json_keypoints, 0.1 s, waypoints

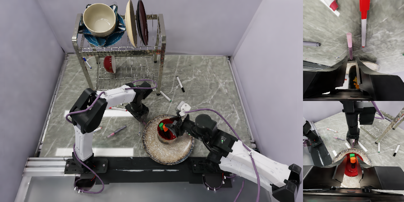R 158 -87 191, 56 78 -28, 81 -59 0, 36. L 247 41 31, 3 -3 -100, 69 -73 4, 30. Camera -184 8 956, 51 -2 -86, -1 -100 2
{"right": {"points": [90.6, -180.8, 224.5, 135.3, -70.8, 191.1, 180.9, -103.8, 191.1]}, "left": {"points": [244.4, 44.2, 151.0, 264.5, 22.9, 32.0, 230.4, 59.0, 30.2]}}

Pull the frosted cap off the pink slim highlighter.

{"right": {"points": [90.6, -179.5, 237.3, 136.2, -69.7, 204.4, 181.9, -103.4, 204.5]}, "left": {"points": [245.6, 43.6, 132.2, 262.0, 25.8, 12.1, 227.4, 61.6, 12.4]}}
